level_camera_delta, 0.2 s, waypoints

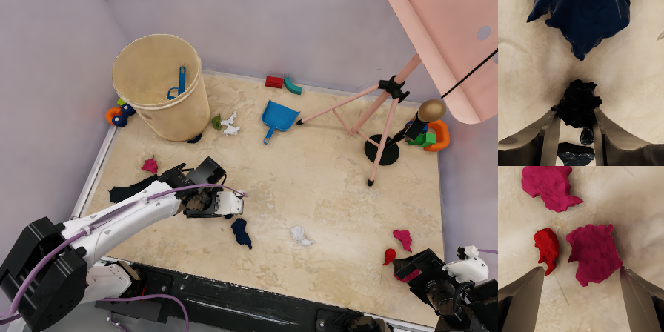R 434 701 -61, 29 83 48, 74 13 -66, 74. L -149 732 121, 16 99 -1, -2 -1 -100, 29. Camera 751, 0 94 33, 100 0 0

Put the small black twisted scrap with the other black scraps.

R469457543504498492501 L490479490496499504471
